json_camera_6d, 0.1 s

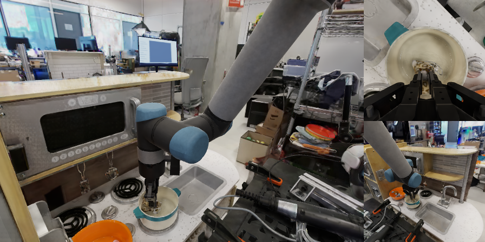R -89 243 546, -4 93 37, 1 37 -93, 10. Camera 572, 5 -93 -37
{"arm": {"position": [-0.089, 0.243, 0.546], "rotation": [0.999, 0.038, 0.023, 0.007, 0.368, -0.930], "gripper": 0.010}}

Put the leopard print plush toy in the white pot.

{"arm": {"position": [-0.089, 0.250, 0.549], "rotation": [0.999, 0.035, 0.023, 0.008, 0.365, -0.931], "gripper": 0.000}}
